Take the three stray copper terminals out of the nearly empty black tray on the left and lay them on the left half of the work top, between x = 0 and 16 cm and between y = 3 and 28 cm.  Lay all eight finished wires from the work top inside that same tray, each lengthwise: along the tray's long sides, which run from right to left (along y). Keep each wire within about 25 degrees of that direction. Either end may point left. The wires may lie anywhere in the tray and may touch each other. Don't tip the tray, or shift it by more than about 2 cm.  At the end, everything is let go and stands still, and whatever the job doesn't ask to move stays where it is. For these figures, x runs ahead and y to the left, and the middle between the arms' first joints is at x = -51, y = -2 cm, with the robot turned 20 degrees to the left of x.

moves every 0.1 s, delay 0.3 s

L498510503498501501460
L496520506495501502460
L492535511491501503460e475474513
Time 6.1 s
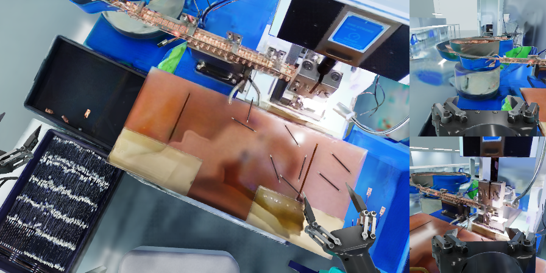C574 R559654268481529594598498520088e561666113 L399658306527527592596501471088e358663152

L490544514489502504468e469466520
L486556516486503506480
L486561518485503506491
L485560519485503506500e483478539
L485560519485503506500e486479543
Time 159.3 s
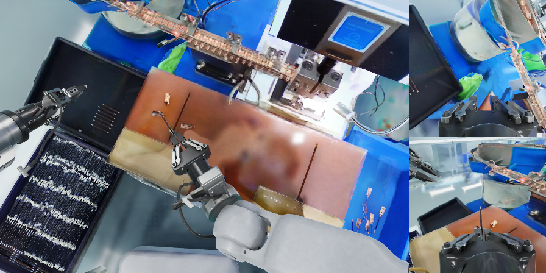C574 R476674305453544576585499553003e587594222 L429667326539558571564427525021e361659199

R488492517 L560505488
R492495512 L550505499
R494495508 L538506507
R497497504 L520508510
R498498502 L512507509
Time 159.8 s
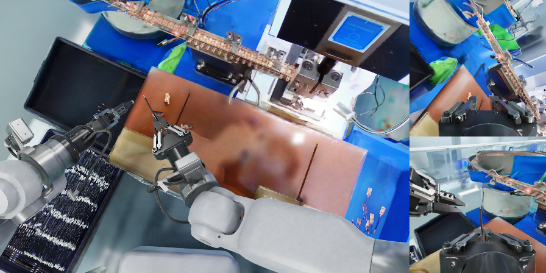C574 R468671313454542578586500550003e579596229 L458667318548549573564424509021e367665198

R499498502 L504503507
R499498501 L501501503
R499498501
hold
hold
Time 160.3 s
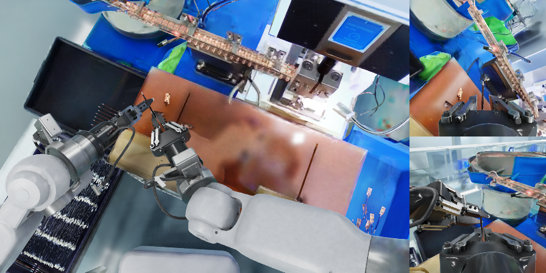C574 R467670314454542578586500550003e578596230 L467670321549549572564424508021e374668203

hold
hold
L500499500500500500479
L500500500500500500479
L500500500500500500487
hold
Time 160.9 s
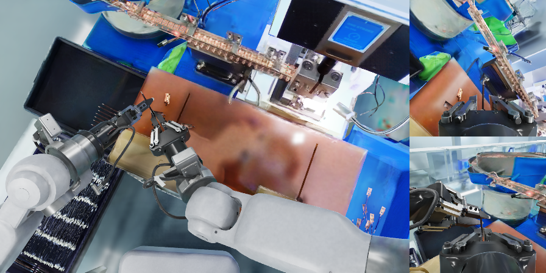C574 R466670314454542578586500550003e578596230 L467670321549549573564424508013e374668203

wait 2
R500500500500500500516 L500499500
R501499500500500500516 L500498500
R506496492500500500513 L489498503
R511493485 L477499506
R521491473 L458501512499498501498
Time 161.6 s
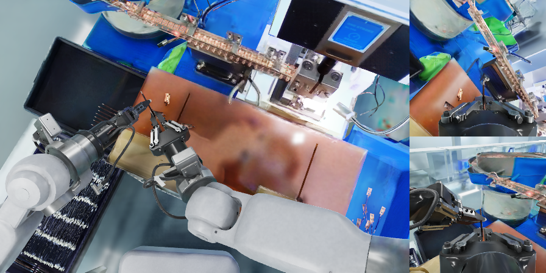C574 R466669314454542578586500550014e580596228 L467670321549549573564424508003e373667203

R528489465 L447504514497497501498
R535489459 L435504518492492502498
R538489455 L429504520488488503498
R540490454 L430506520488487503498
R539490454 L430514518488487502498e486479509
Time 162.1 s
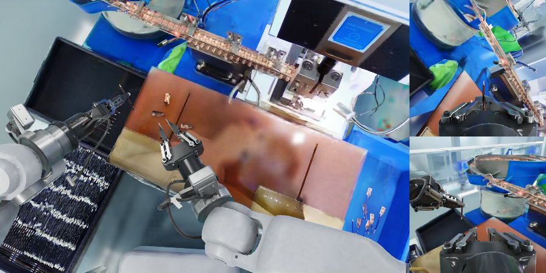C574 R476664304455541579587500550018e588593219 L451670326547552572564424512003e367663202

R538491458 L437532511487488502498e489484504
R536492461 L442544507486487504498
R529493468 L459560499485488503498
R522494475 L472565495486488502498
R514495483 L482572489486488502498
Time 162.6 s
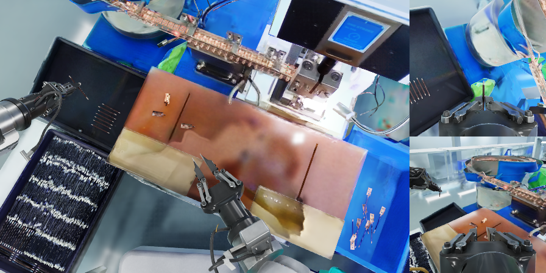C574 R498659280454542578586500550018e607595184 L414682334526571565562436545003e362656205

R510497488 L488575486486488503498
R504499493 L490576485485488503498
R501500497 L491575486485488502498
L491575488486488502498
L492574490486488503498
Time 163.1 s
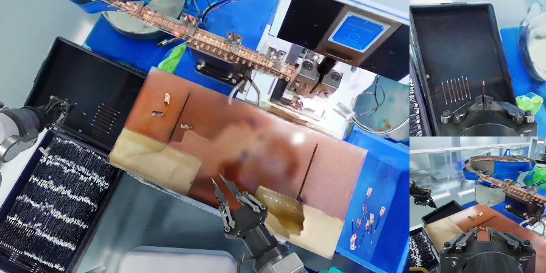C574 R505657272454542579587500550018e611602161 L404715331509585551552452570003e368660207

L495569494489491502498
L497564498492494501498
L497552500496497501498e526509512
L499543501e523508509
L501529501
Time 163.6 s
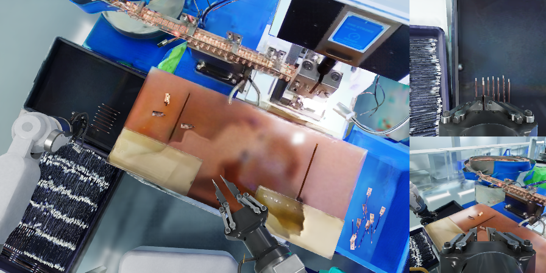C574 R505657272454542578586501550018e611603160 L401746328499593536541468585003e379665212

L500521499
L501508501
L502504500
hold
hold
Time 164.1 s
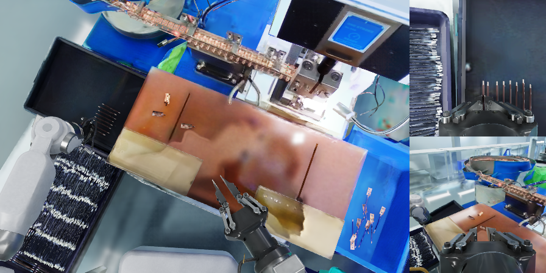C574 R505657272454542578586501550018e611603160 L400762329498594534540470587003e387668216

hold
hold
hold
hold
L500500499499500500514
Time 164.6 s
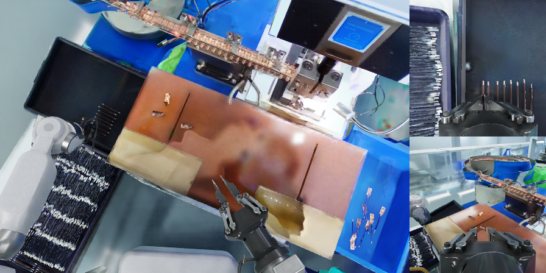C574 R505657272454542578586501550018e611603160 L400763329498594534540470587003e387668216

L500500499499500500510
L500500500500500500507
hold
hold
hold
L499490497
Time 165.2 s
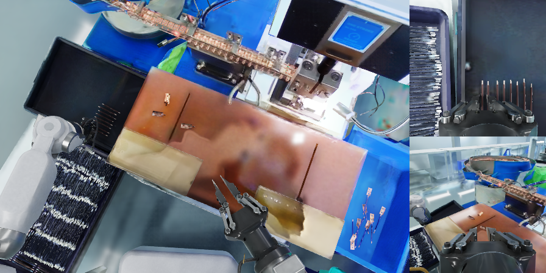C574 R505657272454542578586501550018e611603160 L400763329498594533540470587012e387668216

L499480495
L501462496499500499500
L505451496498501499500
L513444501498502498510
L519443503498502498510
L519451506498502498507
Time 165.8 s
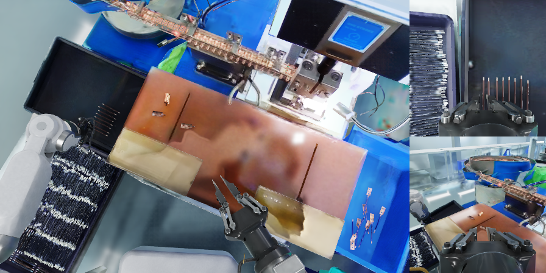C574 R505657272454542578586501550018e611603160 L401751325498596529540474588012e384667215

L517461506
L513475505499501499500
L512483504
L506491503e496492505
L502496502e494493503
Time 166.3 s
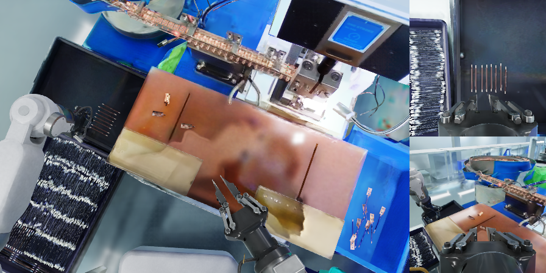C574 R505657272454542578586501550018e611603160 L409732325501597524542477588021e383663219

L497497502
L498497502
L499498501
L499498501
hold
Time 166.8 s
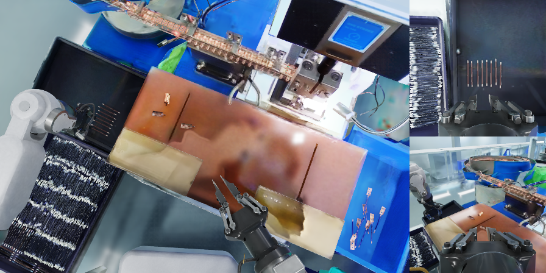C574 R505657272454542578586501550018e611603160 L411730325501597524543477588021e382661220

hold
hold
hold
hold
hold
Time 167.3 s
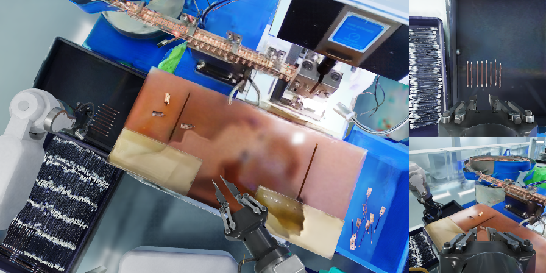C574 R505657272454542578586501550018e611603160 L411729325501597524542477588021e382661220

hold
hold
hold
hold
hold
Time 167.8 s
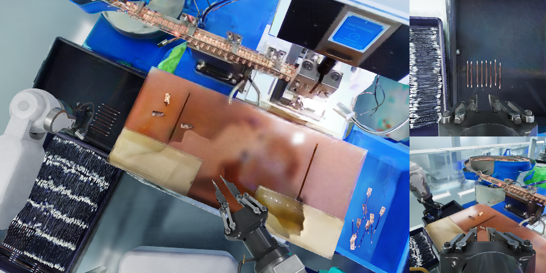C574 R505657272454542578586501550018e611603160 L411729326501597525542477588021e382661220

hold
hold
hold
hold
hold
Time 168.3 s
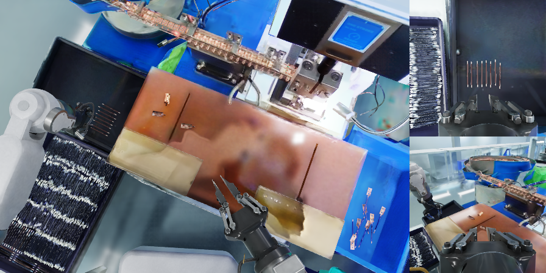C574 R505657272454542578586501550018e611603160 L411729326501597525542477588021e382661220

done
